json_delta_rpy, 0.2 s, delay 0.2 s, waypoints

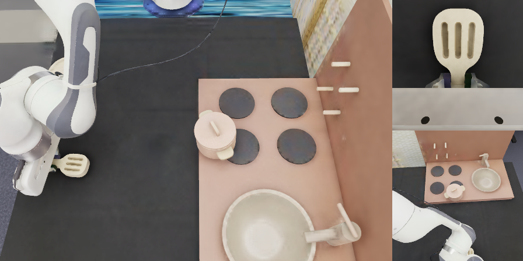R 638 -290 29, 1 0 -100, 99 -11 1, 19. Camera 912 88 749, -45 -1 -89, 1 100 -1

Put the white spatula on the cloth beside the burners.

{"arm": {"position": {"x": -49.3, "y": 110.3, "z": 40.0}, "rotation": {"roll": -0.2, "pitch": 0.9, "yaw": -0.2}, "grip": 0.00}}
